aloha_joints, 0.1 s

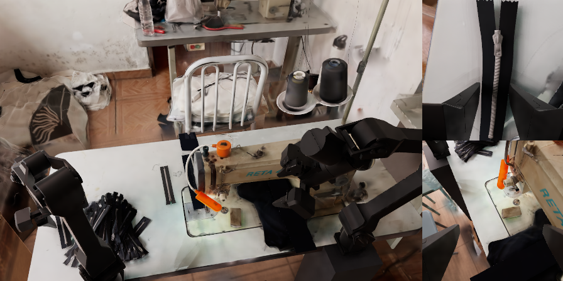R joints 88 52 64 -65 14 18, 50 -106 250, 27 58 -77, 91 -42 0, 85. L joints 36 95 51 -47 0 19, 210 483 16, 0 0 -100, 30 -95 0, 26. Camera -409 143 895, 70 -13 -70, -18 -98 0
[0.630, 1.654, 0.896, -0.815, -0.005, 0.325, 0.30, 1.540, 0.905, 1.119, -1.128, 0.252, 0.312, 0.98]

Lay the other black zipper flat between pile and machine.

[0.634, 1.591, 0.965, -0.948, -0.001, 0.332, 0.00, 1.540, 0.905, 1.119, -1.128, 0.252, 0.312, 0.99]
